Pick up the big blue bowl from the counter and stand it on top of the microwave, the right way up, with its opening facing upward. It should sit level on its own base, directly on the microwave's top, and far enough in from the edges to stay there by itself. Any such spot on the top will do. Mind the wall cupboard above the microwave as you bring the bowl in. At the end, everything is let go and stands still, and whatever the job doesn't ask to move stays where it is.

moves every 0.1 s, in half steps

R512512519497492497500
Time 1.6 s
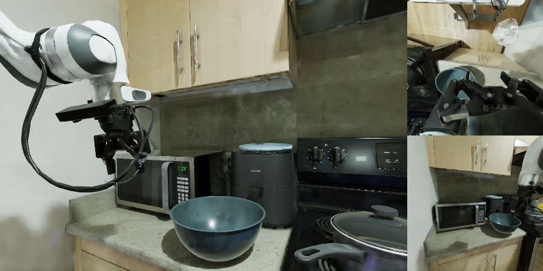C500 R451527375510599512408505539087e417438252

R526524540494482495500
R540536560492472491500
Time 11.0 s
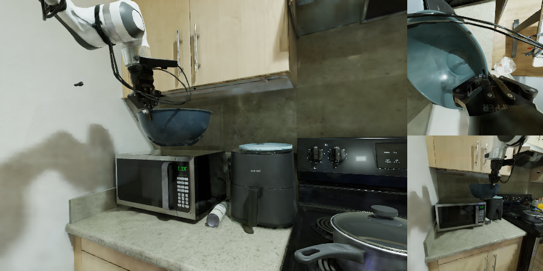C500 R455487423513597519449523417006e432436292

R517504622501482501494
R517506604501486501494
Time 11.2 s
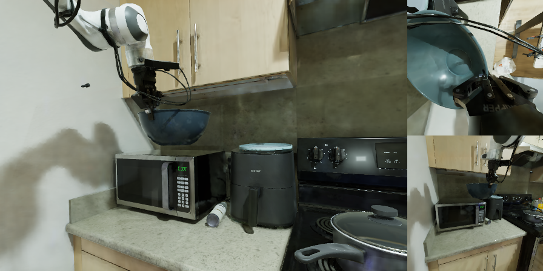C500 R456486429512597520453523415006e433438297

R516512608500488500494
R515514612500488500494
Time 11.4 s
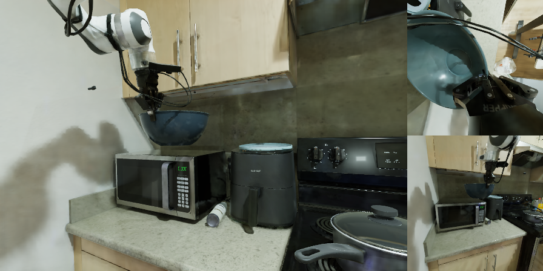C500 R456487434511597519456522413006e435440303

R513516624501488499494
R513514605503492500494
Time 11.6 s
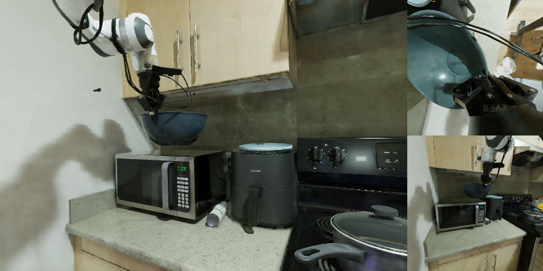C500 R455487440510598520459522412006e436442309

R512522610
R509526610
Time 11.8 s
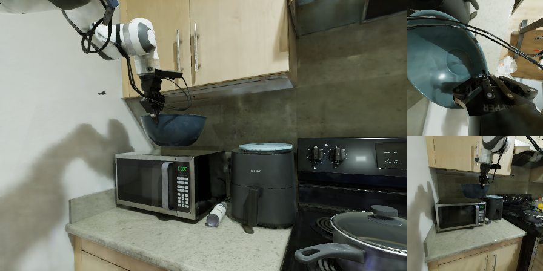C500 R455488446508598520460522411006e437446315

R506528613
R507528603
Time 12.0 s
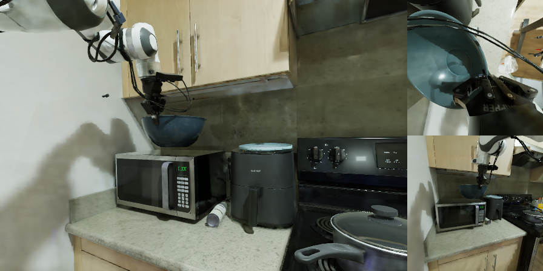C500 R454489451508598520460521411006e438449321

R509534592503502494494
R513538579503504494494
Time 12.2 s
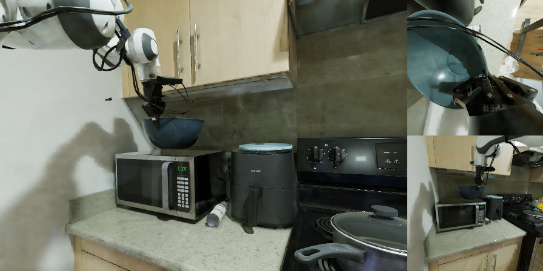C500 R454491456508598519461521410006e438454327

R514538569504504496494
R515534559504506496494
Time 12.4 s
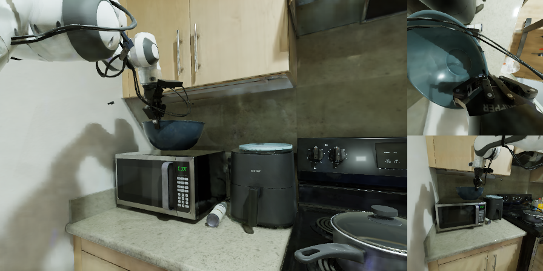C500 R454493459508598519461521410006e438457330

R514530550504506496494
R514524542504506496494
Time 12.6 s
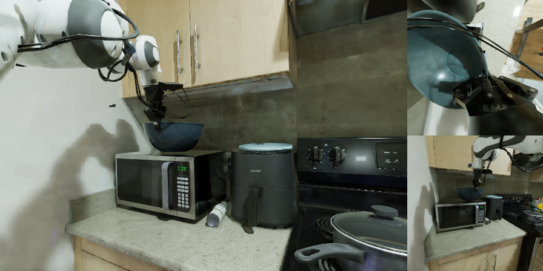C500 R454495461507598519461521410006e439458332

R513524536504506496494
R513526530503506494494
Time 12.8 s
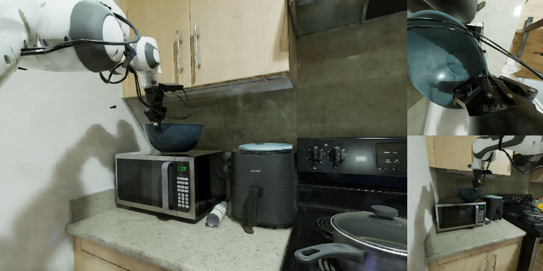C500 R454495462507598520461521410006e439459333

R513530528503506494494
R513532528503506494494
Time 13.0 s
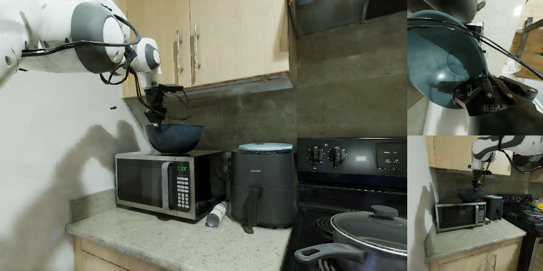C500 R454496462507598519462520410006e439460333

R513528528505506494494
R514524526505506494494
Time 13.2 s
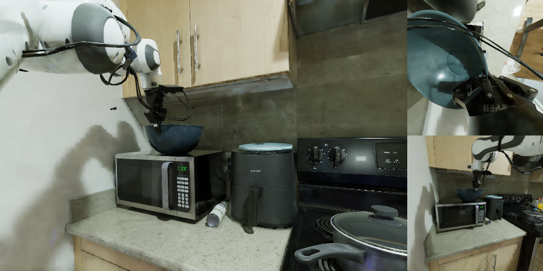C500 R454497462507598519462520410006e439460333

R514524526505506494494
R514524526505506494494
R514524526505506494494
R514524526505506494494
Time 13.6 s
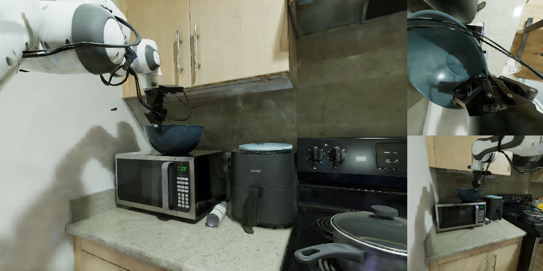C500 R454497463508598519461521410006e439460334

R510522525504506496494
R507518517
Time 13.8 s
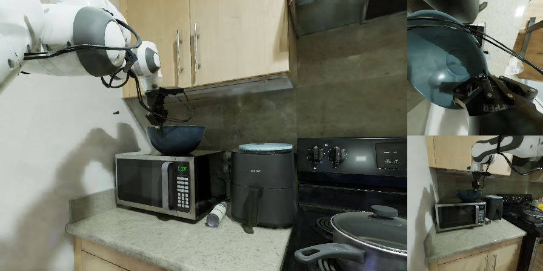C500 R455499465510597521461523411006e439461334

R503512508
R501506501
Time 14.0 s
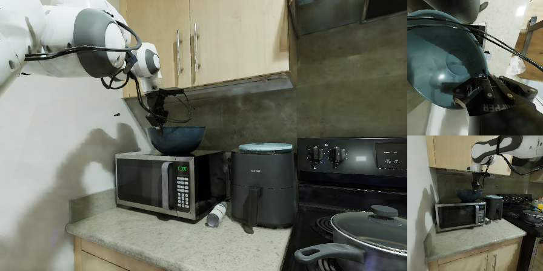C500 R455499465511597521460524411006e439461334

R501506499
R501506499
R501506499
R501506499
R501506499
R501504499
R501504499
R501504499
R501504499
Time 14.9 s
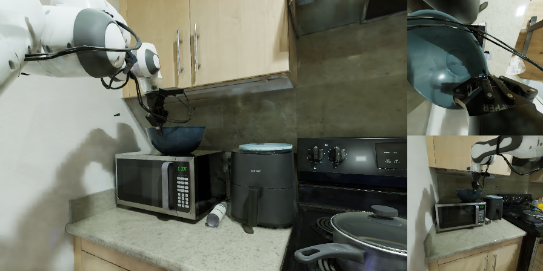C500 R455499465511597521460524412006e438461334

R501504499499500501528
R501504499499500501528
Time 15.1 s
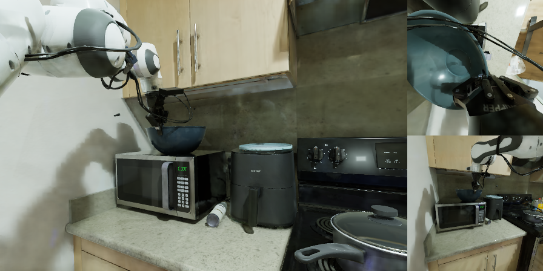C500 R455500465511597521460523412012e439461335

R500504500499500501527
R496494499501498501517
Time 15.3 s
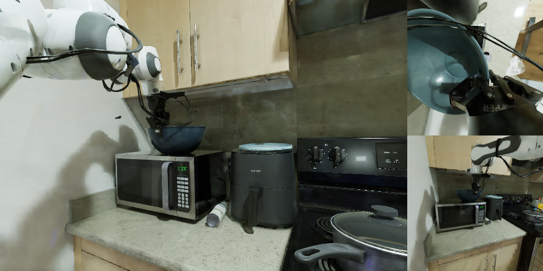C500 R456502465511597520459522411030e439462335

R493482499501498501508
R493478499
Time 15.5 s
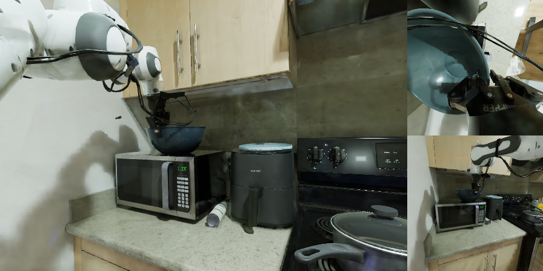C500 R456501466511597520459523412034e439462335

R493482496
R494492495
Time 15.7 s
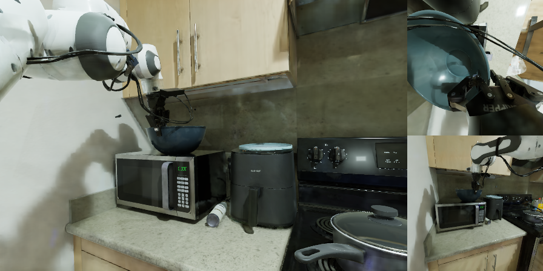C500 R456500466511597521459524412034e439462335

R494498492
R497502492
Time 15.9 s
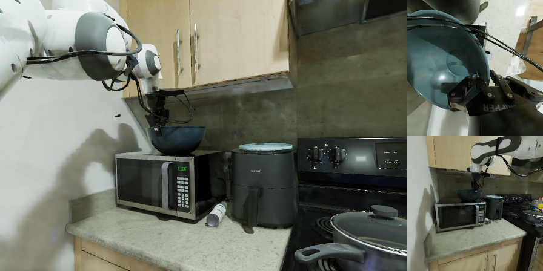C500 R455500466511597521459524412034e439462335

R497500495
R498500496
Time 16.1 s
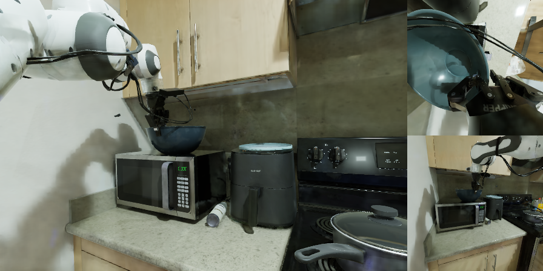C500 R455500466511597521459523412034e438462335

R497482492500498500540
R497464489500498500540
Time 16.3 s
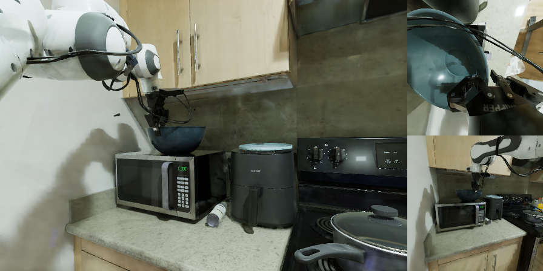C500 R455499465510597520459523411042e438462335

R489428474500500500540
R482400460500500500540
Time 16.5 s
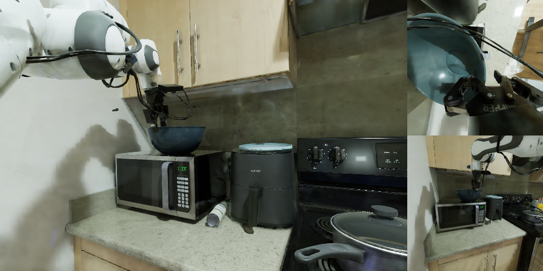C500 R454494463510597520459522411061e438461335

R467396435501500499531
R453402418503498500522
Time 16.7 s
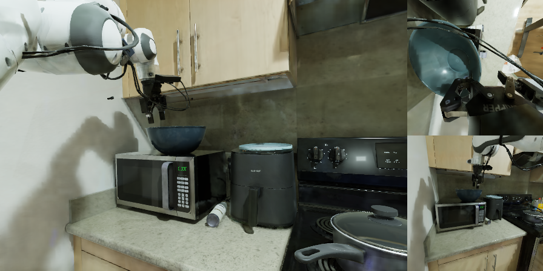C500 R452486459510597521460523411079e437459332

R462440431501500499513
R479476449
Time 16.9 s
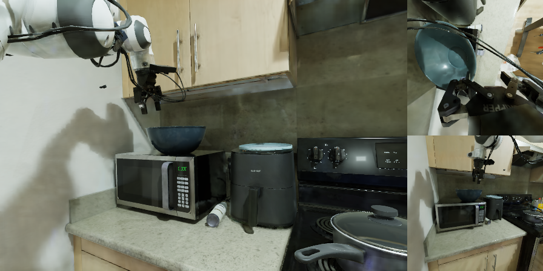C500 R448479455510597522461524411087e436454328

R493504469
R502520486
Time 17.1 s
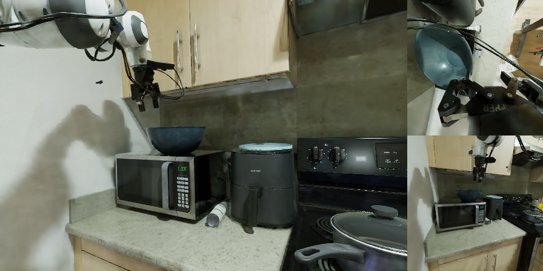C500 R447478452510597521462524411087e435452325

R504522496
R506516500
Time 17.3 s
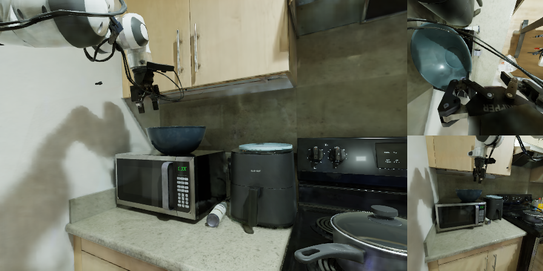C500 R447480452510597520461522411087e435452325

R506506503
R506498503
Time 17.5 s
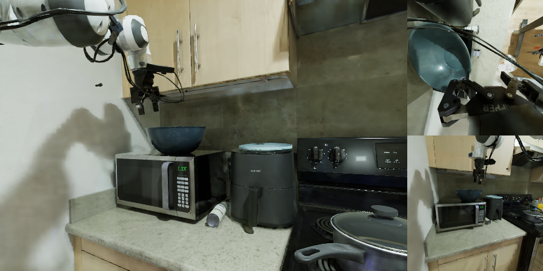C500 R447481452510598520460522411087e436452325

R506494503
R504494501
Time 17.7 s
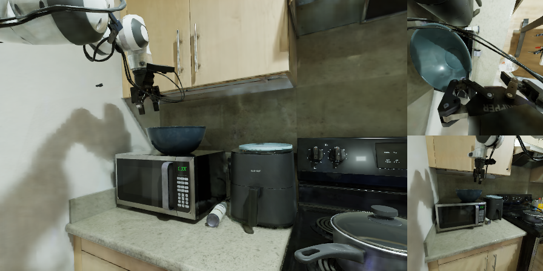C500 R448480452510597521460523411087e436451324

hold
hold
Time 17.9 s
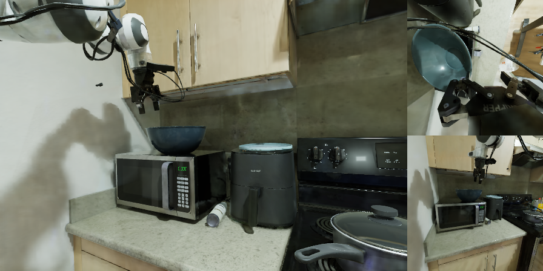C500 R448480452510597521460523412087e436451323

hold
hold
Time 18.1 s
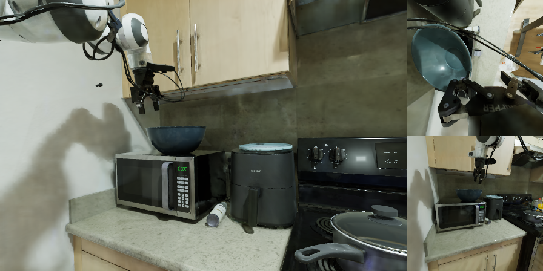C500 R448480452510597521460523412087e436451323

hold
hold
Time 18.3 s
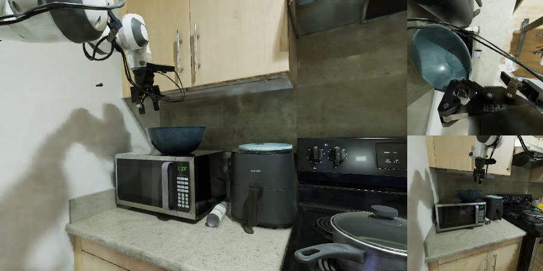C500 R448480452511597521460523412087e436451323

hold
hold
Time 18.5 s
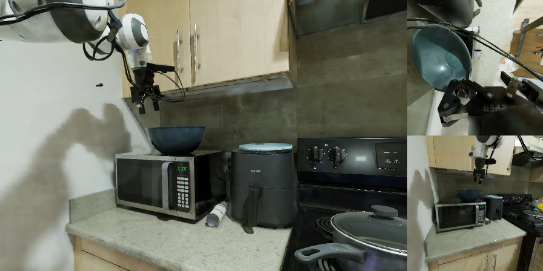C500 R448480452511597521460523412087e436451323

hold
hold
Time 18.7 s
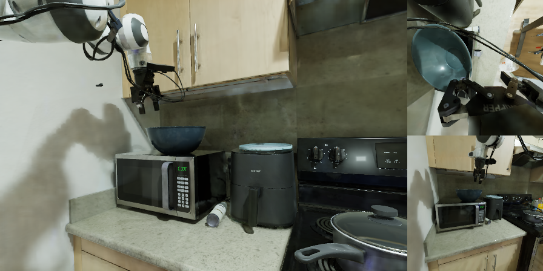C500 R448480452511597521460523412087e436451323

hold
hold
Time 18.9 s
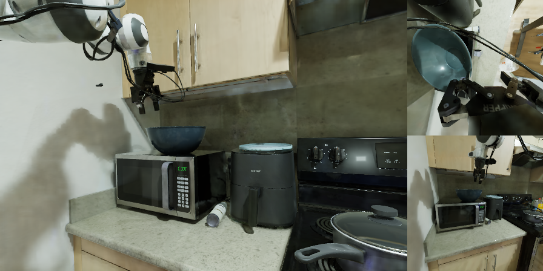C500 R448480452511597521460523412087e436451323

hold
hold
